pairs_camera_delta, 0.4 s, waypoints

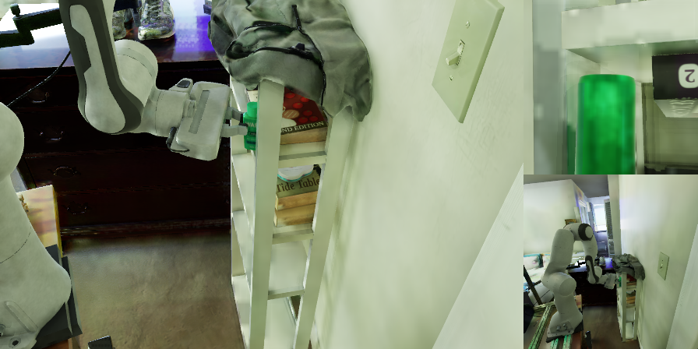R -36 -97 873, 99 13 0, 9 -67 73, 19. Camera 622, 0 -75 -66

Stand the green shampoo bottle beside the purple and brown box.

position x=+9 y=+9 z=+11 rotation rx=-0.1 ry=-1.0 rz=-1.3 grip=-4
